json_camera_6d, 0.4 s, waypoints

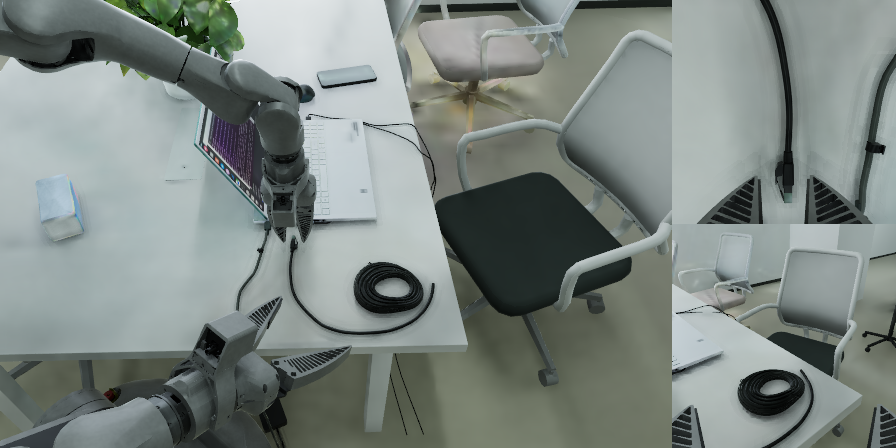R -38 149 777, 58 -25 77, 77 46 -44, 119. L -87 22 1116, 0 60 80, -100 -1 1, 32. Camera 869, 0 -68 -73
{"right": {"position": [-0.038, 0.149, 0.777], "rotation": [0.244, -0.856, -0.456, 0.774, 0.455, -0.441], "gripper": 0.119}, "left": {"position": [-0.087, 0.022, 1.116], "rotation": [-0.015, 0.799, -0.601, -1.000, -0.010, 0.013], "gripper": 0.032}}

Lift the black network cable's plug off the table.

{"right": {"position": [-0.038, 0.149, 0.777], "rotation": [0.244, -0.856, -0.456, 0.774, 0.455, -0.441], "gripper": 0.119}, "left": {"position": [-0.089, 0.035, 1.132], "rotation": [-0.019, 0.801, -0.599, -1.000, -0.013, 0.014], "gripper": 0.032}}
